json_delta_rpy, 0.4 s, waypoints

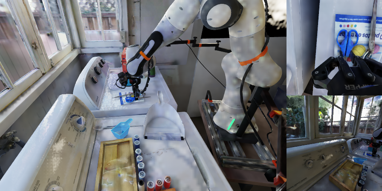R 553 -112 24, -1 -1 -100, 42 -91 0, 28. Camera 385 679 558, 12 -83 -54, -99 -15 0

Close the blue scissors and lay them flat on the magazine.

{"arm": {"position": {"x": 4.7, "y": -0.6, "z": -3.4}, "rotation": {"roll": 0.3, "pitch": -0.4, "yaw": 0.9}, "grip": 0.00}}
